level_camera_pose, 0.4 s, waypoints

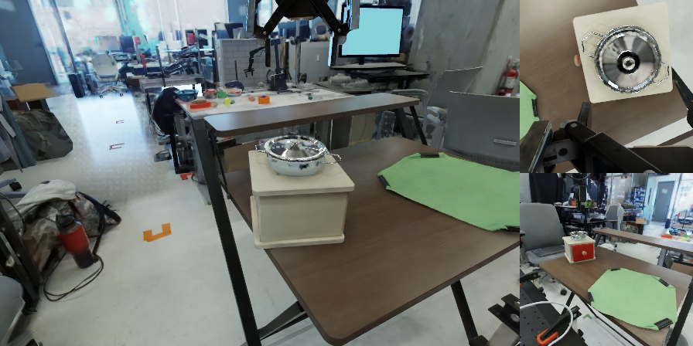R 58 38 415, 0 100 0, -100 0 8, 88. Camera 300, -1 46 89, 100 2 0
R514509354500600500400500508088

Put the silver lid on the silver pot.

R514509354500600500400500508089
